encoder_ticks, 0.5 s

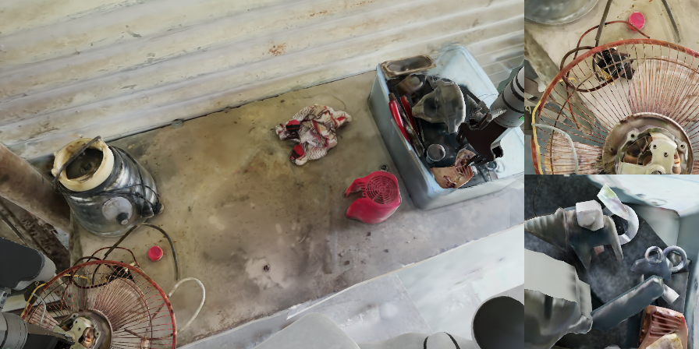R joints 54 18 -162 -69 -48 -80 255, 261 -488 183, 0 1 -100, -100 0 0, 27. L joints -49 -38 103 98 70 105 -176, 268 304 208, 1 -1 -100, -71 -71 0, 8. Camera 106 39 864, 39 -19 -90, -44 -90 0
2661,2253,205,1266,1497,1135,4944,27,1495,1621,3224,3167,2845,3247,41,8

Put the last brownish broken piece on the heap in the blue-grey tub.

2636,2262,197,1256,1500,1168,4935,0,1495,1621,3224,3167,2845,3247,41,0
